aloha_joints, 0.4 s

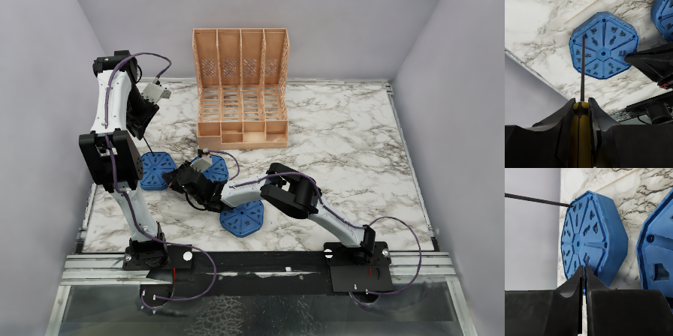R joints 71 142 93 28 28 74, 263 297 44, 72 61 -33, 5 -52 -85, 0. L joints 7 110 110 -86 4 41, 342 367 179, 6 -4 -100, -56 -83 0, 17. Camera -217 57 967, 48 -4 -88, -3 -100 3
[0.120, 1.922, 1.913, -1.500, 0.061, 0.716, 0.19, 1.237, 2.482, 1.626, 0.495, 0.497, 1.296, 0.00]

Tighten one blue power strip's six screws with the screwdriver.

[0.252, 1.961, 1.989, -1.520, 0.063, -0.264, 0.01, 1.238, 2.483, 1.631, 0.465, 0.498, 1.290, 0.00]
